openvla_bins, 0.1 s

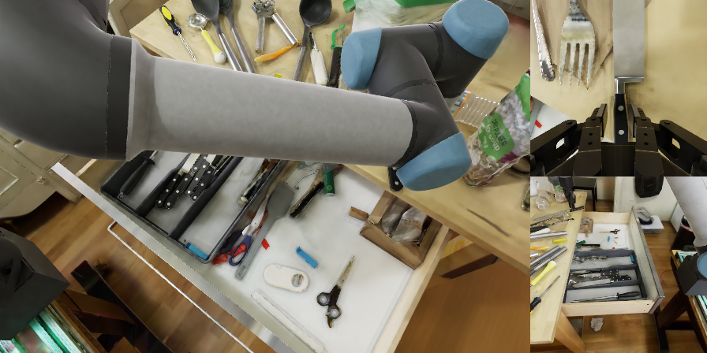R 258 -55 677, -2 47 88, 100 6 -1, 26. Camera 833, 0 -45 -89

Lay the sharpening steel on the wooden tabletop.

128 127 125 128 128 128 76
